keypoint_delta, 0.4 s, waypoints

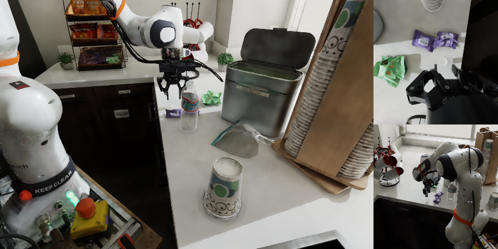R -58 359 763, 0 100 0, -99 0 -15, 51. Camera 407, 0 55 83, 100 0 0

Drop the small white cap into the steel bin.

R497544493504500502495500500
